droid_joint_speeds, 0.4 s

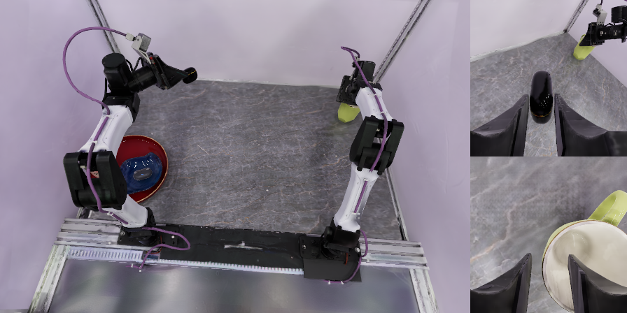R joints -10 131 113 -28 4 2, 581 -401 103, 68 -16 -71, -22 -98 0, 35. L joints 7 87 71 16 54 -23, 437 214 336, 68 -73 0, -67 -62 41, 22. Camera -191 6 919, 50 3 -87, 7 -100 1

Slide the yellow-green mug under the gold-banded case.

[0.00, 0.01, 0.00, 0.01, 0.01, 0.00, 1.00, 0.00, 0.00, 0.00, 0.00, 0.00, 0.00, 1.00]
